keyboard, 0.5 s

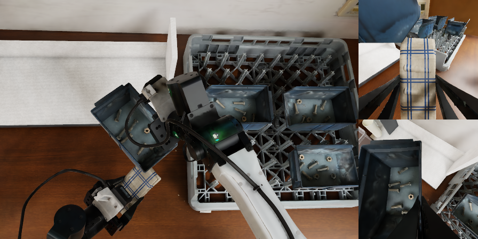R 24 711 247, -42 83 38, 75 7 66, 3. L -32 811 103, 69 37 63, 68 -1 -74, 62. Camera 953, 10 94 33, 99 -10 0

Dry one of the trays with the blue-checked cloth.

R> x3 L> r57 s3 i1 l1 x16
